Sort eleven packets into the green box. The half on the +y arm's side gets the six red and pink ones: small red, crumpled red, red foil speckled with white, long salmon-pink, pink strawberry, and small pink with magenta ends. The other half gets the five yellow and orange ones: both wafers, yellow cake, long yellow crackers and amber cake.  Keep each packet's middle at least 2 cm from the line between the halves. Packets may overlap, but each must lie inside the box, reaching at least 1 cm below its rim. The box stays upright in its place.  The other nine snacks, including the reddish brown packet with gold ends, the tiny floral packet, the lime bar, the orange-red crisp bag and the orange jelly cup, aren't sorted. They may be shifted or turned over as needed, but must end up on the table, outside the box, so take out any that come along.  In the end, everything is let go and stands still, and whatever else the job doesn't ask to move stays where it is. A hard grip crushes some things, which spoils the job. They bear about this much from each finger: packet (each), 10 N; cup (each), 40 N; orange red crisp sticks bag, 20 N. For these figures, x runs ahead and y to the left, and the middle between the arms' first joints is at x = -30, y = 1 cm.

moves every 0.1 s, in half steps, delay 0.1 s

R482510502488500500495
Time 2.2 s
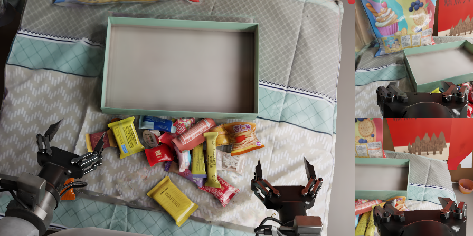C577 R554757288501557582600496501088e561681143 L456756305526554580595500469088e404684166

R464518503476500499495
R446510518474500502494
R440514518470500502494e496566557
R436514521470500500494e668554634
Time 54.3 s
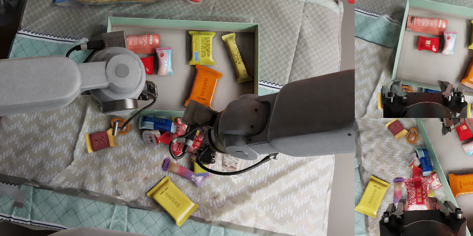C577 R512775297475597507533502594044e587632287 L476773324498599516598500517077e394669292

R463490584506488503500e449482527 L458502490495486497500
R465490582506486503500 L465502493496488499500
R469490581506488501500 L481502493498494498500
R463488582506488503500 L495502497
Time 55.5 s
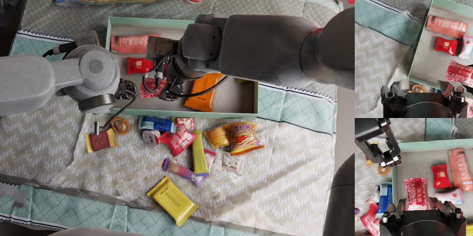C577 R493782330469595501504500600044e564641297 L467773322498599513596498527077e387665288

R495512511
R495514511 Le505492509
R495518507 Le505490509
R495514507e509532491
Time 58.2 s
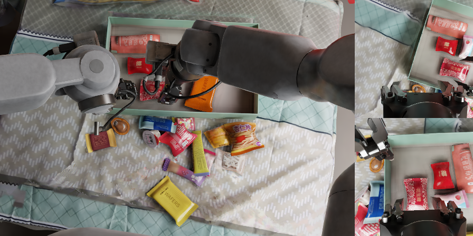C577 R492791332469595502504499600055e567655293 L467773322498599513596498527077e387664289

hold
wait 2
R504482499
R510464499
R522438499502494498500
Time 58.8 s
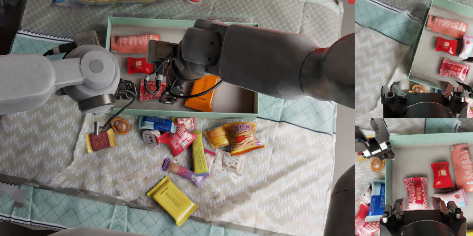C577 R493788332469595502504500600055e569653293 L467773322498599513596498527077e387664289

R525420494500490498500e546446494
R535434487499486496500e545452490
R537456477501486496500
R541478462501484496500
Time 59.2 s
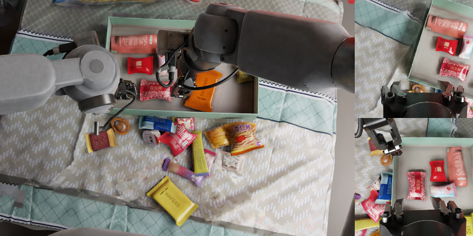C577 R500775331471596500497499600055e577643292 L467773322498599513596498527077e387664289

R545490458499484496500
R547498457499484494500
R547498459501484496500
R547498457499486496500
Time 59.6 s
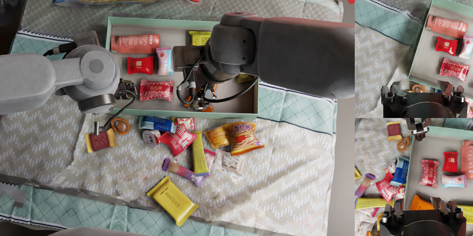C577 R510773323475597497485499599055e583637290 L467773322498599513596498527077e387664289

R549500457499486494500
R545500460501484496500
R545500460501486496500e532490480
R527500474500492498500e522498485
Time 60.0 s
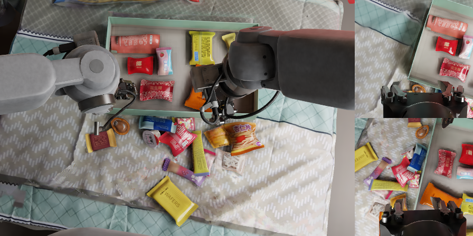C577 R520773314478598495474499597055e588633287 L467773322498599513596498527077e387664289

R519502477500492498500
R523506477502490498500
R527508474502492498500
R516504484
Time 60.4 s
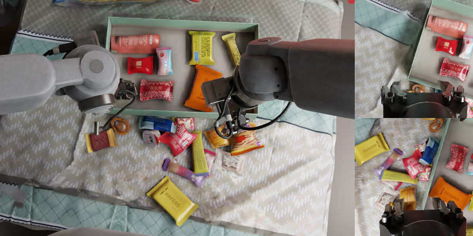C577 R526774309481598494468499595055e591632284 L467773322498599513596498527077e387664289

R509508489500496498500
R507512493500494498500
R507514491
R507516491500496498500
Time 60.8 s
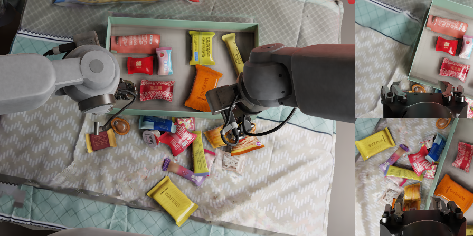C577 R528775307482598494465499594055e592632284 L467773322498599513596498527077e387664289

R505518489500496498500
R504520485500496498500
R504520483500496500500
R502514486
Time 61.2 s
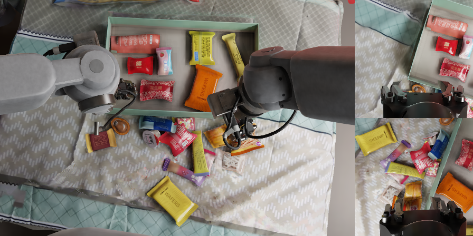C577 R529777307483598495463499593055e592632284 L467773322498599513596498527077e387664289

R500510488
R499506490
R499506490
R499508492
R499508492
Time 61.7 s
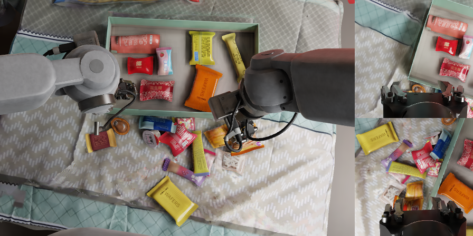C577 R529778306483598495462499593055e592633284 L467773322498599513596498527077e387664289

R499506494
hold
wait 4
R498522498500502500500
R494540497500504500500
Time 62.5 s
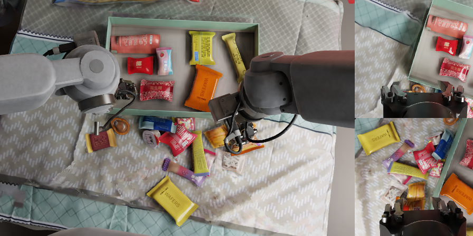C577 R529779305483598494462499593055e592634284 L467773322498599513596498527077e387664289

R495532493
R496524499
R496524503
R494524499
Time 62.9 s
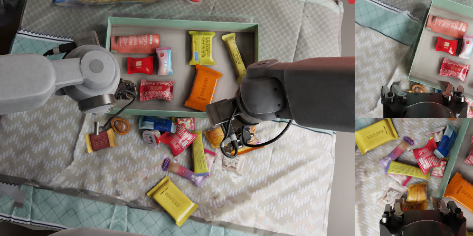C577 R529786305483598494464499593055e590639285 L467773322498599513596498527077e387664289

R496520499
R496516501
R496514501
R496512501
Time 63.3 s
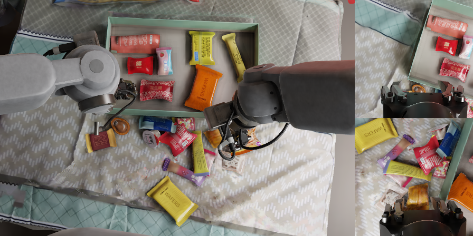C577 R528790304483598494464499593055e588643286 L467773322498599513596498527077e387664289

R496514499
R496512501
R496506501500502500495
R498500502500502500495
